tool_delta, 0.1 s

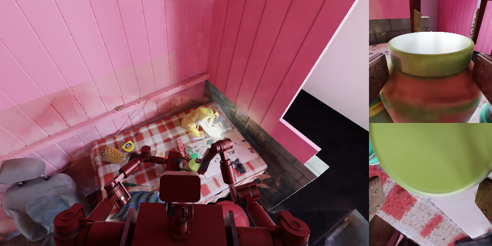R 106 1089 509, -19 98 8, 40 0 92, 74. L 29 1103 535, 99 8 -11, -11 0 -99, 70. Camera 1224, 0 78 63, 100 0 0

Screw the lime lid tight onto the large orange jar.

R500503500501500493500 L497500499500499500497
